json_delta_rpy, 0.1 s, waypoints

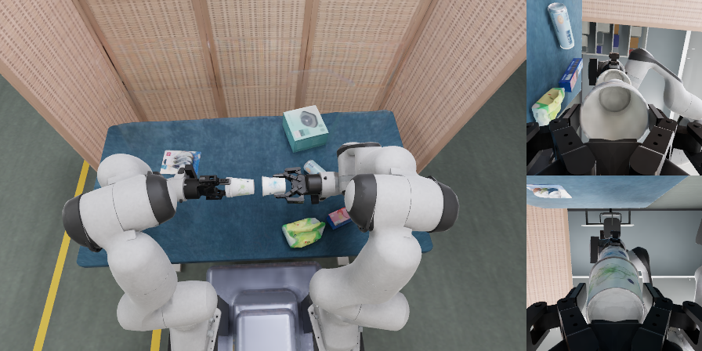R 399 -60 213, -1 100 0, -100 -1 0, 64. L 400 112 215, 0 -100 1, 7 1 100, 71. Camera -87 -11 1218, 47 0 -88, -3 -100 -2

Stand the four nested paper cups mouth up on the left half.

{"right": {"position": {"x": 9.2, "y": -25.3, "z": 0.0}, "rotation": {"roll": -16.4, "pitch": 0.1, "yaw": 0.3}}, "left": {"position": {"x": 2.6, "y": 14.0, "z": -0.7}, "rotation": {"roll": 16.7, "pitch": 0.2, "yaw": 0.1}}}
